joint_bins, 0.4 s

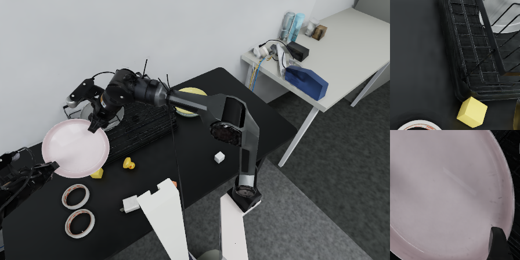R joints 41 100 -103 -5 58 4, 377 0 298, 50 36 -79, 61 -79 2, 30. L joints -5 75 -47 -56 26 38, 359 183 227, 68 -43 -60, -22 -89 39, 4. Camera -146 18 802, 50 -36 -79, -59 -81 0

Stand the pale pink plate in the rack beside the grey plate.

125 129 131 133 121 126 57 128 129 128 127 129 129 0
